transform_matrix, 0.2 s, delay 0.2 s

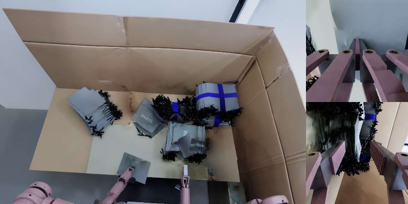R 222 -171 120, 100 -3 -5, 5 2 100, 41. L 213 135 19, 54 -23 -81, -75 30 -59, 0. Camera 73 21 1264, 44 1 -90, 6 -100 1
right matrix: 0.028 0.049 0.998 0.222 0.999 0.016 -0.029 -0.171 -0.017 0.999 -0.049 0.120; gripper: 0.041
left matrix: -0.376 -0.751 0.542 0.213 -0.926 0.301 -0.226 0.135 0.006 -0.587 -0.810 0.019; gripper: 0.000

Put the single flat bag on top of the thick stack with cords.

right matrix: 0.028 0.049 0.998 0.222 0.999 0.017 -0.029 -0.171 -0.018 0.999 -0.049 0.120; gripper: 0.042
left matrix: -0.374 -0.763 0.528 0.203 -0.927 0.306 -0.215 0.139 0.003 -0.570 -0.822 0.018
